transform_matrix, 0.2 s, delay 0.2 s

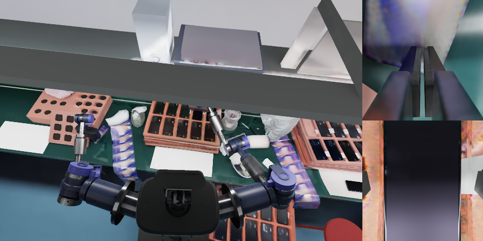R 708 -147 130, 39 -6 -92, -16 -99 0, 88. L 478 649 20, 0 0 -100, -21 -98 0, 2. Camera -172 8 1371, 53 -1 -85, 2 -100 3
right matrix: 0.907 -0.156 0.392 0.708 -0.142 -0.988 -0.064 -0.147 0.397 0.002 -0.918 0.130; gripper: 0.088
left matrix: 0.978 -0.210 -0.001 0.478 -0.210 -0.978 0.004 0.649 -0.002 -0.003 -1.000 0.020; gripper: 0.002

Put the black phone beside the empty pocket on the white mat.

right matrix: 0.907 -0.154 0.391 0.708 -0.139 -0.988 -0.067 -0.146 0.397 0.006 -0.918 0.113; gripper: 0.087
